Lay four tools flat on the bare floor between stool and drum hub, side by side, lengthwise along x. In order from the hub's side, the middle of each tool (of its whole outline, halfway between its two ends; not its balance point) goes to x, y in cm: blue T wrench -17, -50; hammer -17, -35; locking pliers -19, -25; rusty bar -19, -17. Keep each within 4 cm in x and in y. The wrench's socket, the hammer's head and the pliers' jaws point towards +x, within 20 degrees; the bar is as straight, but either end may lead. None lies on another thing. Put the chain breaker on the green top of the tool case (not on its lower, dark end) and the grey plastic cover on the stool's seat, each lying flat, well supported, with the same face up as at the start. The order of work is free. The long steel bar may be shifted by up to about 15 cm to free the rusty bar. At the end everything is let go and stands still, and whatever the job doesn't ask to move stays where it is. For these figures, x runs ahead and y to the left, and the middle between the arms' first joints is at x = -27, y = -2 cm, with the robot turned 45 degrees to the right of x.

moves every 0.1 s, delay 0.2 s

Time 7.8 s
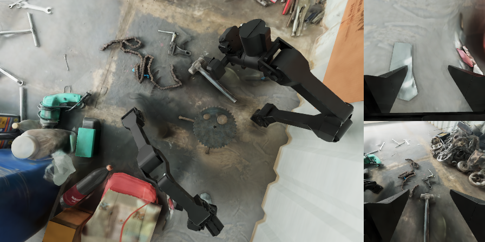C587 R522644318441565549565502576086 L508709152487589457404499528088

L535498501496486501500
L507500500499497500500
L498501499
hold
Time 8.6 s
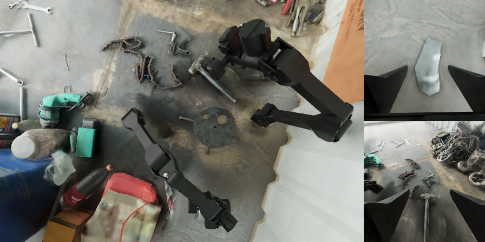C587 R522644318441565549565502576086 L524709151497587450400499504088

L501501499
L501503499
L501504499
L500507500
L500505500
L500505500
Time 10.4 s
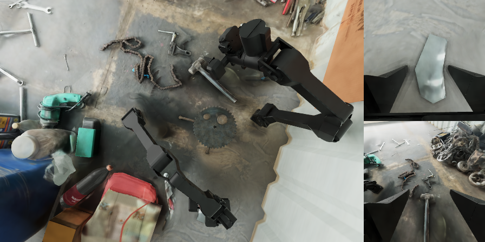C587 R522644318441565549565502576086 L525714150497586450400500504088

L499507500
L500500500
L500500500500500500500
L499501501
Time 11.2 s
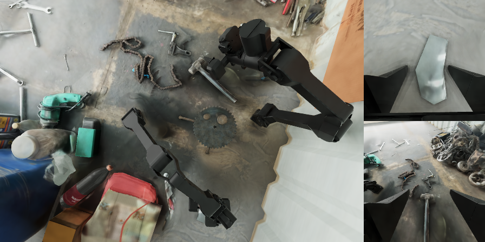C587 R522644318441565549565502576086 L525715150498586449400500504087

L497500502502499502500
L498500501501499502460
L500500500501500501460
L500501500500500500460
L499500500500500500460
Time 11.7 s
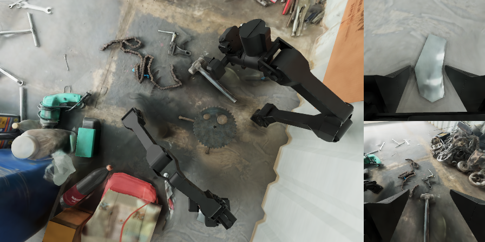C587 R522644318441565549565502576086 L525714151497587450400499504067

L499501500500500500460
L499500499500500500460
L499478501
L499456501
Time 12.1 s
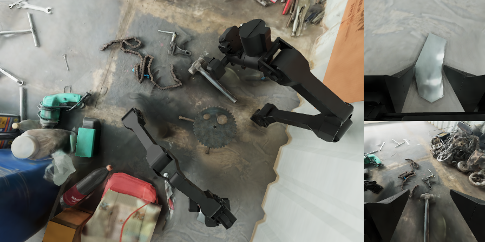C587 R522644318441565549565502576086 L525714151497586450400499504060

L501449518500496499490
L502455534499491499490
L503463542500489500490
L502463542500489500490
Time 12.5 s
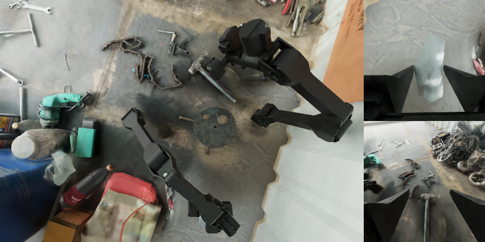C587 R522644318441565549565502576086 L524700154499587450400499501060

L501462541500490499490
L501462542500490500490
L502462542499489500490
L502462543499489500490
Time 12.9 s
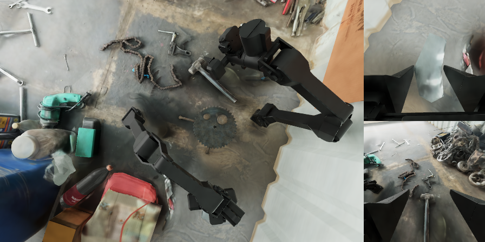C587 R522644318441565549565502576086 L525685171506587451401499486060

L501462542500489500490
L501463542500490500490
L501462542500490499490
L501462542500490499490
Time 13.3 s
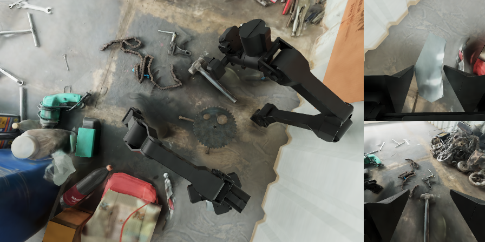C587 R522644318441565549565502576086 L526669188513587452404499472060

L500477525500494500490
L500491508
hold
hold
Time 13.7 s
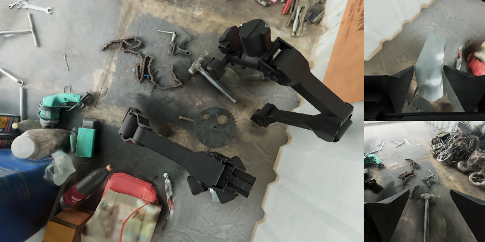C587 R522644318441565549565502576086 L527658201518587454408499461060

hold
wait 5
L501500503500498500490
L502501508501493501490
L503502517501486502490
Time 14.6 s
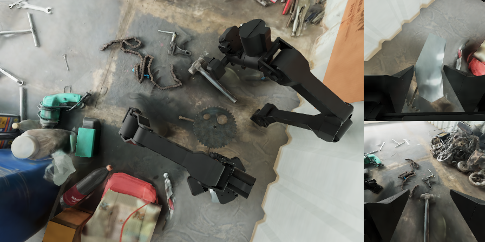C587 R522644318441565549565502576086 L527658200518587454408499461060

L505503526502480502490
L506503533503475502490
L505503538503470502490
L504504542502467501490
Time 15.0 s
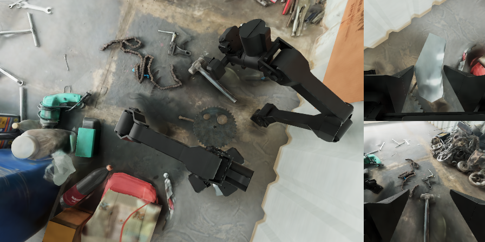C587 R522644318441565549565502576086 L528658208525588461418498443060

L502504544501466500490
L500504545500465499490
L498504543500466499490
L497503541499468498490
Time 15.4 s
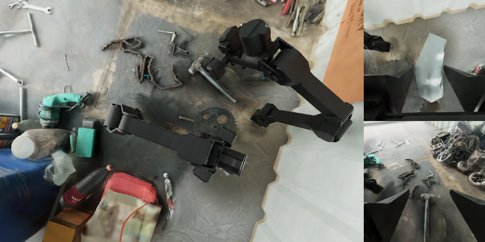C587 R522644318441565549565502576086 L530660223537590476446500416060

L496502537499471497490
L496502531499476496490
L496501522499482497490
L497501513499489498490
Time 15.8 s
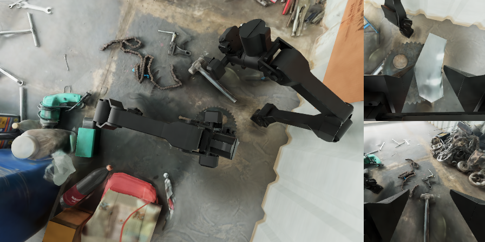C587 R522644318441565549565502576086 L528661240547588497493500400060

L498501505500496500490
hold
hold
hold
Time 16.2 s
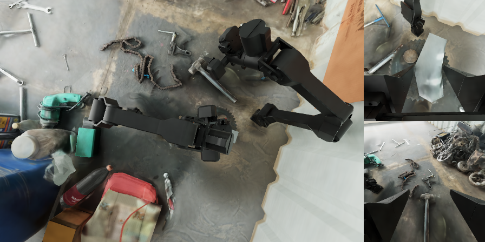C587 R522644318441565549565502576086 L527661245549587502506499400060

hold
L501506501
L501512502
L501510501
L500507500
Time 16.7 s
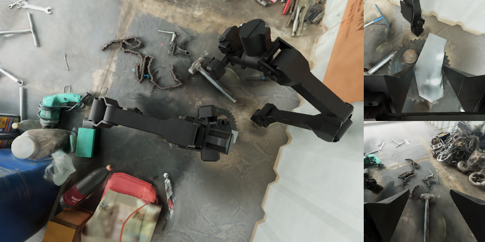C587 R522644318441565549565502576086 L527662245549587503506500400060

L500507500
L500508500
L500506500
L500503500500500499522
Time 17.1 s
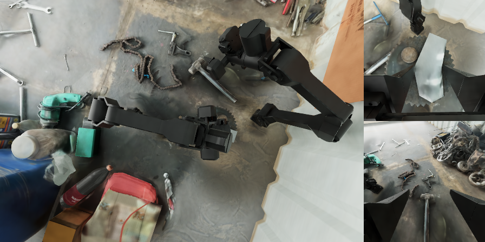C587 R522644318441565549565502576086 L527665245549587503506500400060

L500501500500500499522
L500500499500500500521
hold
hold
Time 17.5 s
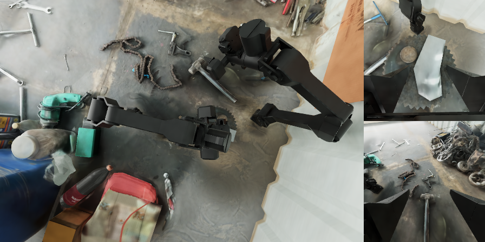C587 R522644318441565549565502576086 L528667245550587503506500400079

hold
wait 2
L500481500
L499462500
L500446500500500493500
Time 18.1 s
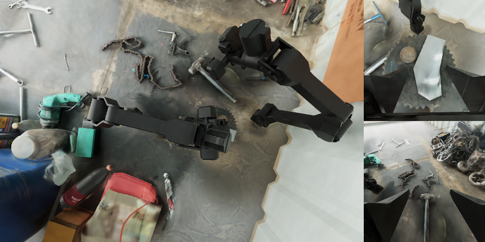C587 R522644318441565549565502576086 L528667245549587503506500400079

L499442500501500488500
L500464500501500491500
L499487501500499497500
hold
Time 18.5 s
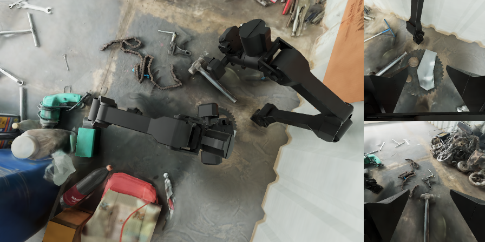C587 R522644318441565549565502576086 L528646245557582503506500400079

hold
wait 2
R498506502498500498500
R494523506494501494500
R489544510489501488500
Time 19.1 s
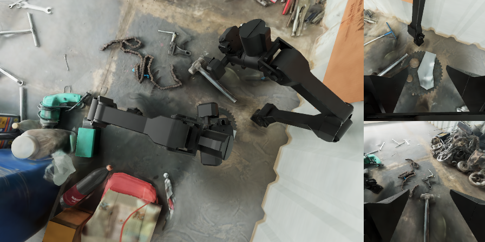C587 R522644318442565549565502576086 L528645245558581504506500400079

R487565513485502482500
R489577511482502479500
R494582507480502478500
R500580503481503478500
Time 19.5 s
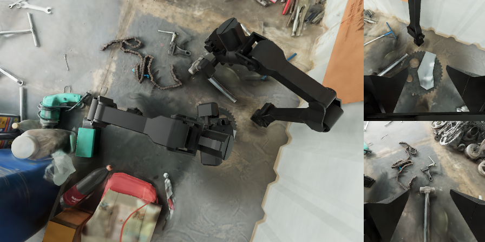C587 R518664322456582537567502575086 L528645245558581504506500400079

R505571499483503480500
R507556496486502484500
R505534497492501490500
R502513499497500496500
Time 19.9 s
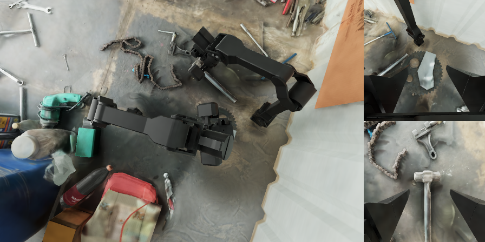C587 R519694322484597515569500572086 L528645245558581504506500400079

R500502500
hold
hold
hold
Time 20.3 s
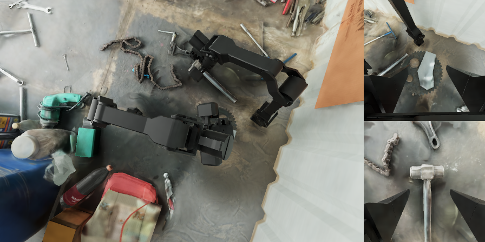C587 R520700322490599511570500572086 L528645245558581504506500400079

R500506499500500500475
R500512498500500501475
R500515498500500501488
R500515498500500500509
R500515498
